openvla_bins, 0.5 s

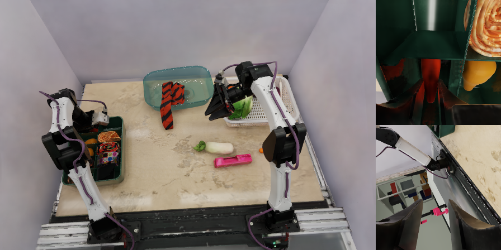R 81 -41 831, -88 38 28, 43 42 80, 39. L -472 23 1057, 20 44 88, 14 87 -47, 19. Camera 961, -1 -51 -86

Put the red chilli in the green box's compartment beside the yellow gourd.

128 128 128 128 128 128 117 128 128 128 128 128 128 15
